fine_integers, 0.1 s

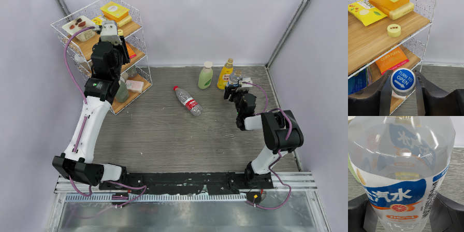R 457 -260 149, 100 8 -3, 8 -100 -1, 58. L 418 256 457, 100 5 -4, 5 -100 3, 29. Camera -180 43 959, 50 1 -87, 0 -100 -1
45662,-26006,14946,-22137,-803,-21451,5807,41776,25560,45717,-22520,-846,-21658,2878

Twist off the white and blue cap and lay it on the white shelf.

50969,-31760,14110,-22328,157,-22255,1756,46110,29844,45898,-22113,-1833,-20683,0
